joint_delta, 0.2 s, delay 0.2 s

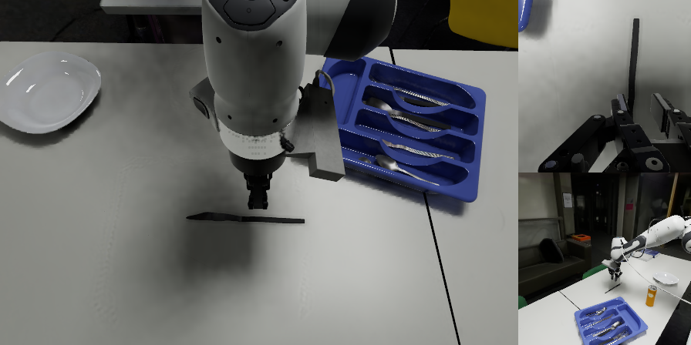R joints 28 46 -26 -86 26 129 84, 714 101 105, 4 2 -100, 100 -1 4, 30. Camera 927 94 596, -45 1 -89, 0 100 1

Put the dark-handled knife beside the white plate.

R494556490602489424552501
